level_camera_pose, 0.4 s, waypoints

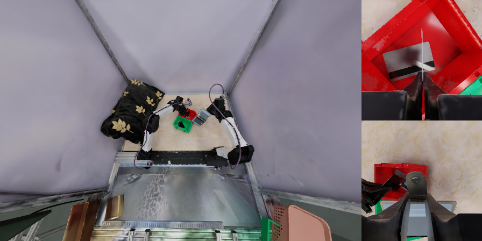R 216 725 511, -3 62 78, 80 49 -35, 20. L 17 887 575, 64 74 21, 43 -11 -89, 1. Camera 972, -3 87 49, 100 4 0
R554681378497562578580549465020 L504722394564574521543489411001

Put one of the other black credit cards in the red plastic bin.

R554681378497562578580549465000 L503725395564574521544487411000
